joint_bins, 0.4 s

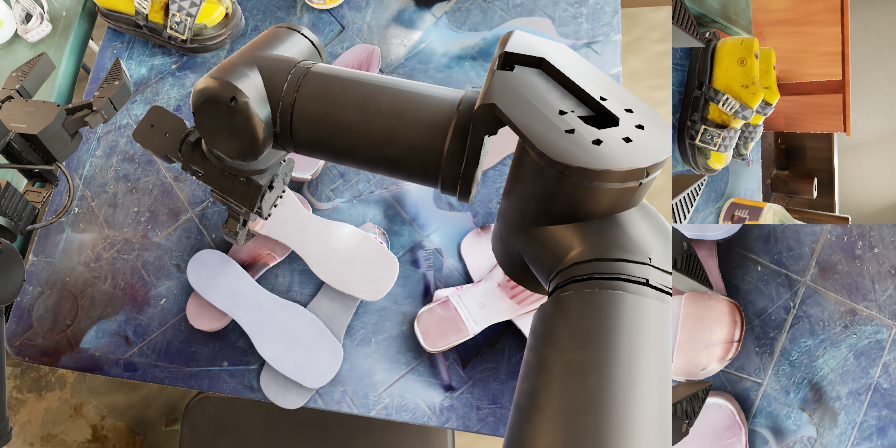R joints -71 -22 86 -92 -99 69 -32, 407 17 31, 15 16 -98, 87 -49 5, 83. L joints 2 10 5 -116 8 34 -9, 585 246 165, 96 -12 -26, -13 -99 -1, 108. Camera 158 -195 703, 31 14 -94, 4 -99 -14

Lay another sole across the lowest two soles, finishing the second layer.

128 128 128 128 128 128 127 114 128 128 128 128 128 128 128 255
